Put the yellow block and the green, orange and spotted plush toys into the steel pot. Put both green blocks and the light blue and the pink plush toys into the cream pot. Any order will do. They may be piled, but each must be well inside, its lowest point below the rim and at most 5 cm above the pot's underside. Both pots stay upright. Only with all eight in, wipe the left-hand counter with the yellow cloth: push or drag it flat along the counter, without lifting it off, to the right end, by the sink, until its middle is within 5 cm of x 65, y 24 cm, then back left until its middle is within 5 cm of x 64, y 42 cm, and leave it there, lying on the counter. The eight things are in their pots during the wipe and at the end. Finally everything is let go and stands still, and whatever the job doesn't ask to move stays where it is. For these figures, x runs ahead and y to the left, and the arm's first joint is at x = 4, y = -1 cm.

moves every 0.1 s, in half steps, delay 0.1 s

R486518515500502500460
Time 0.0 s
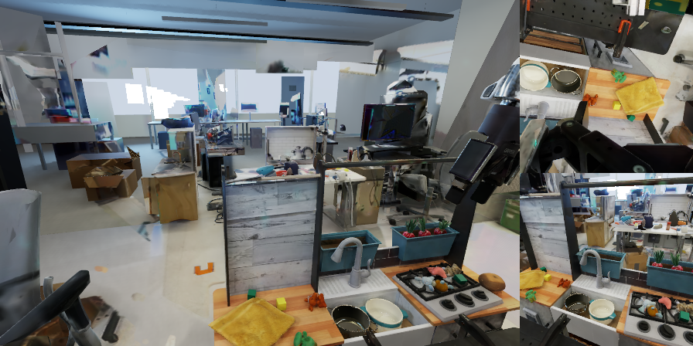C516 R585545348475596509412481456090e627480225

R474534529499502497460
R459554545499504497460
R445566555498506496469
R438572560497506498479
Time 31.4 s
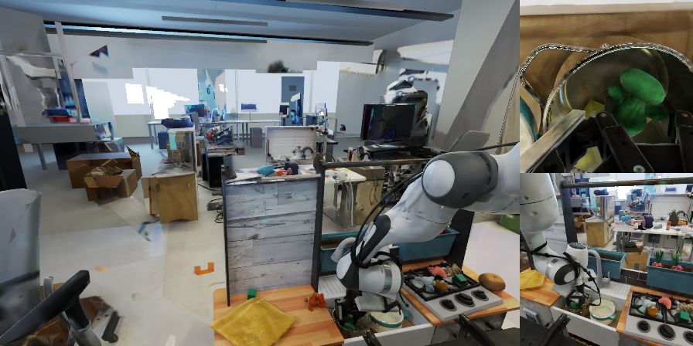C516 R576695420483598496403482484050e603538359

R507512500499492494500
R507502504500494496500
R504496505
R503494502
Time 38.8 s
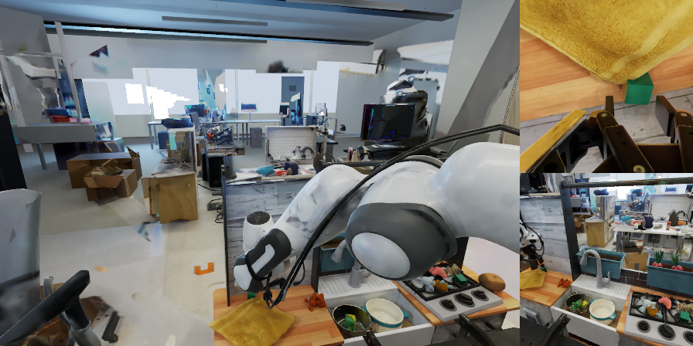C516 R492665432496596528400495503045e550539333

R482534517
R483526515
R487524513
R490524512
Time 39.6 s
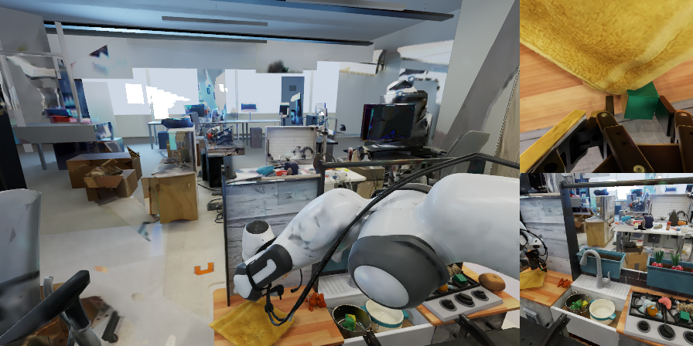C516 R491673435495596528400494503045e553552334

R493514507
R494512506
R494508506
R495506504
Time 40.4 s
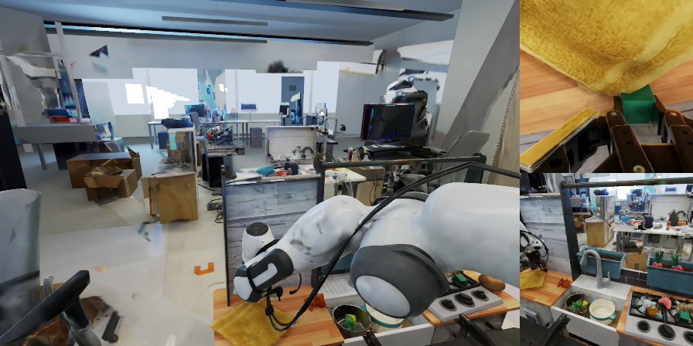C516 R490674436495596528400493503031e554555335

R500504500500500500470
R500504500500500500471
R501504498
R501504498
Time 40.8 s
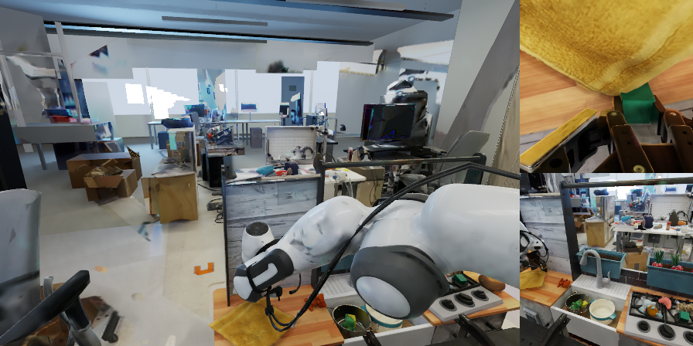C516 R490674436494596528400493504030e554555335

R501504498
R501504498
R501504498
R502504497
R502504497
R502504497
R502504497
R502504497
R502504497
R502504497
R502478497
R502452497
R526424481501494498490
R550398466501490498490
R578400453500486496490
R598408437497484493490
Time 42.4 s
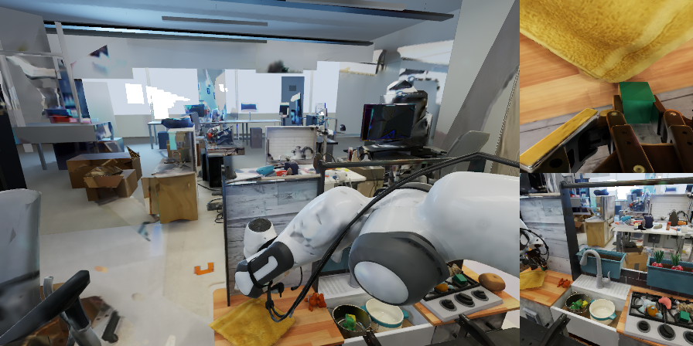C516 R492668437492595530400491502030e553546335

R608422424495482492490
R588440430497484493490
R592450438496484495490
R600456448499482494490
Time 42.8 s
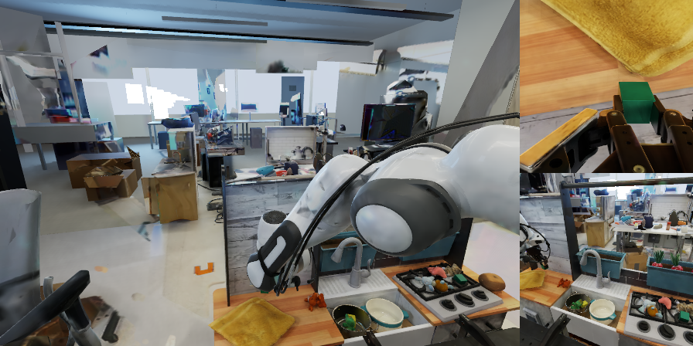C516 R503662431493596529400494497030e554530336

R611458457499480494490
R592460464499484497490
R593460467499484497490
R593460470501482498490
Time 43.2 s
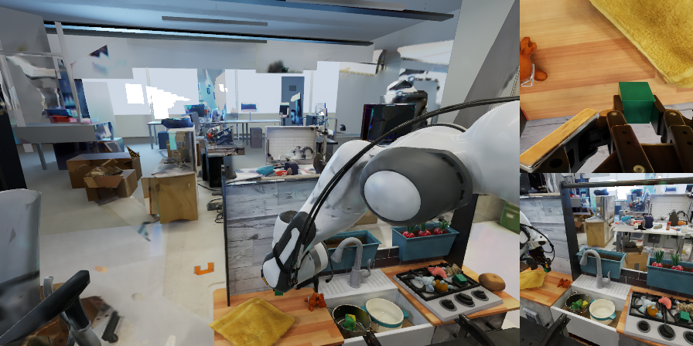C516 R516662429494596527400496491030e558523338

R600460470501480498490
R585462471501482498490
R589462472501482498490
R591462473502482497490
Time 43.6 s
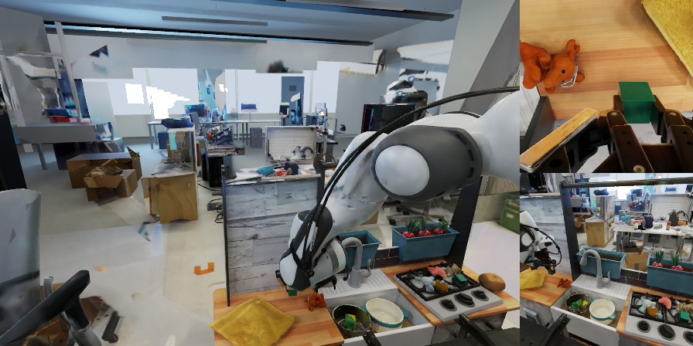C516 R528661428493596527401497485030e565518341

R599462471502482497490
R581464474502484497490
R584464473502484497490
R587464475502482497490
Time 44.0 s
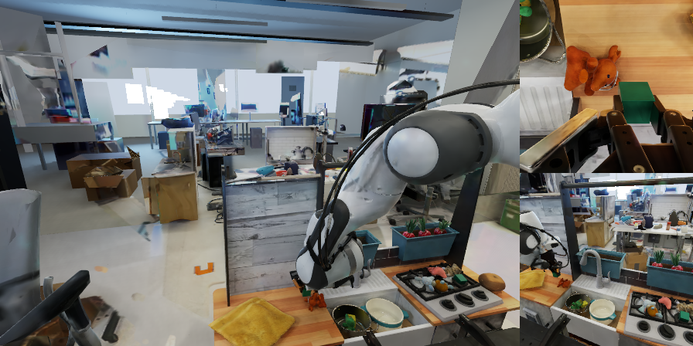C516 R540661427493596526402498480030e572514345

R599464476502480497490
R582464476501484498490
R587466480501484498490
R588466481503482499490
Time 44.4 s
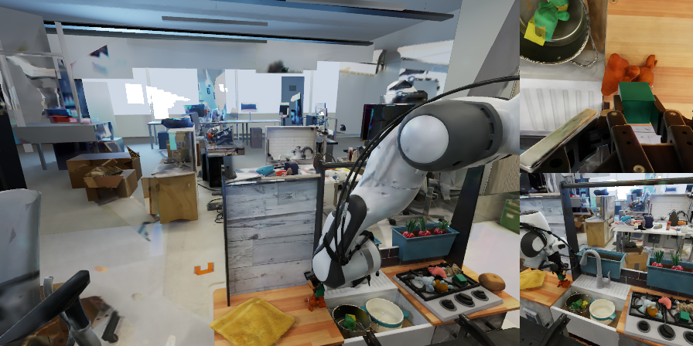C516 R551661427492596525403499474030e580512348

R596468481504480498490
R580468480504484498490
R583470482504484498490
R584470485502482497490
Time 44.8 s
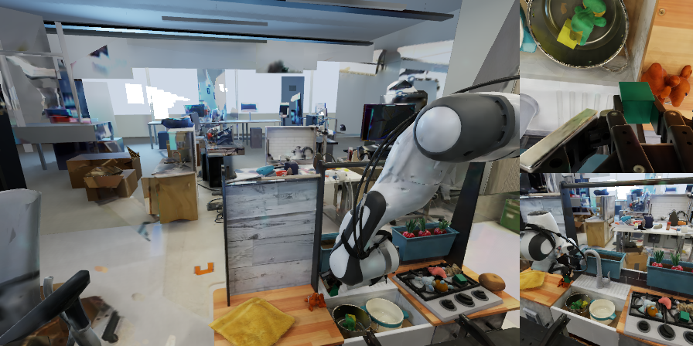C516 R562661427491596525405499469030e588510350

R591470485502480497490
R575470487504484498490
R580470487504484498490
R582472486504482498490
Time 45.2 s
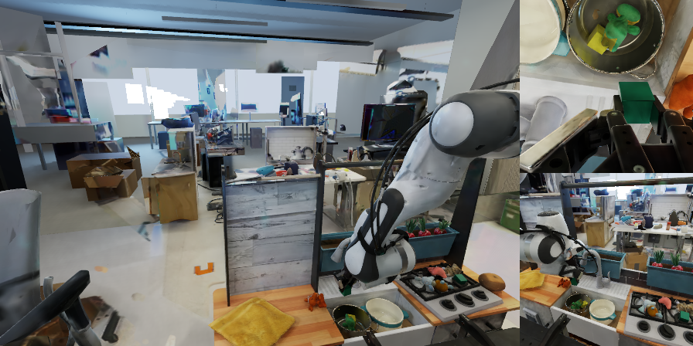C516 R575661428491597524407500464030e599509352

R590474486502480497490
R574474485502482497490
R578476486502482497490
R578480486502482497490
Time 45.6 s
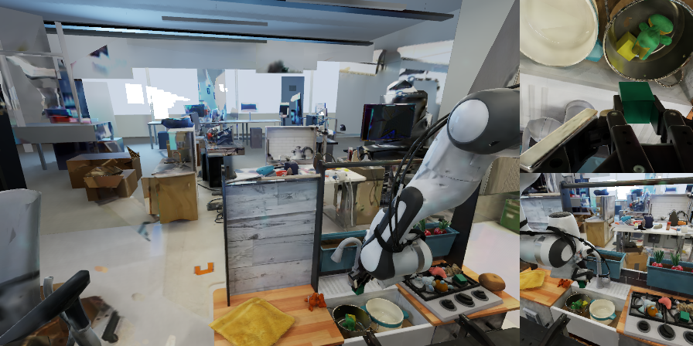C516 R587661430490596524409501458030e609509353

R587484487502480497490
R569484485502482497490
R567504484500482496490
R563524483499480494490
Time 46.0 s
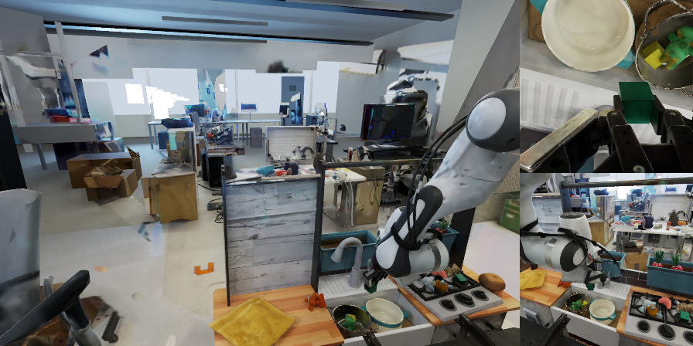C516 R599661431490596525412503453030e618510353

R565542485499476494490
R547534490500480496490
R535550497500482496490
R523564501502482497490
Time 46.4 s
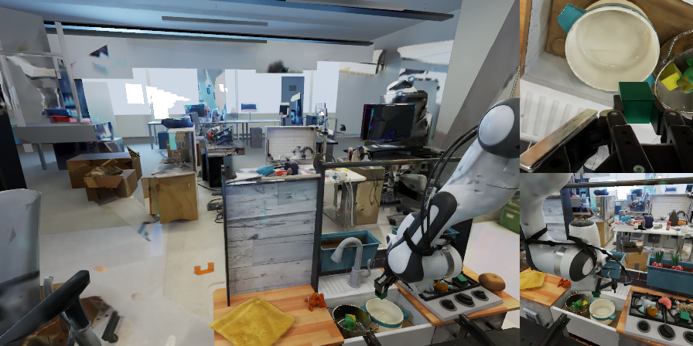C516 R608667429490597523415504447030e624515354

R517578504502480497490
R511592509502480497490
R509592513504484498490
R505570515504488498490
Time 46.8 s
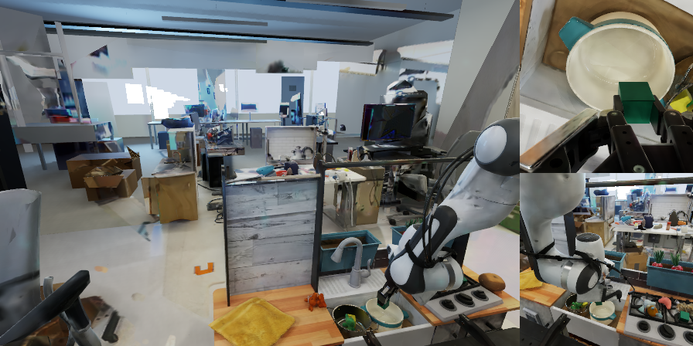C516 R609679429489597522419504442030e626525356

R500558519504490498490
R498546522504492498490
R498538522504492498490
R498534518504492498490
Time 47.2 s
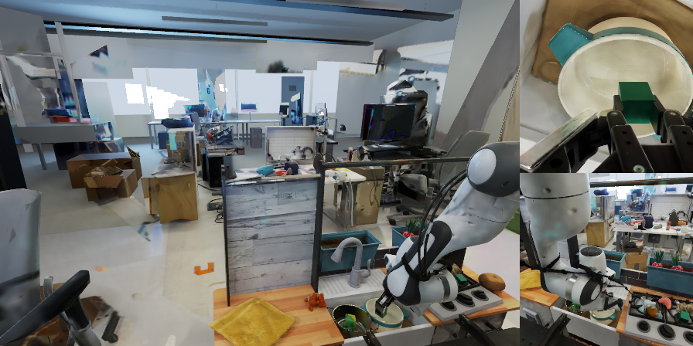C516 R609688430488597522419504441030e626534357

R500522512502492497490
R499518509502492497490
R497514508502492497490
R497514508502492497490
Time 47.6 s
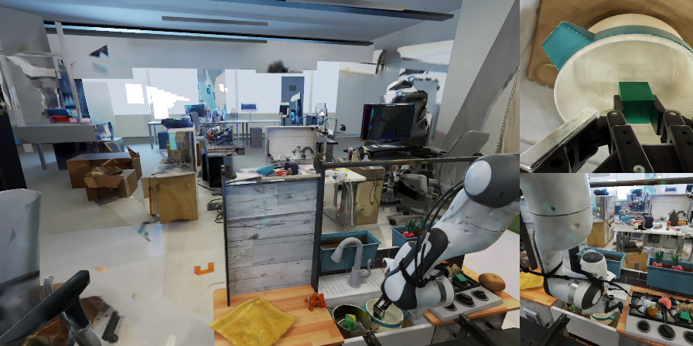C516 R609693432488597523419504441030e626540357

R498514506500492496490
R497514505500492496490
R497514505500492496490
R497508505500492496490
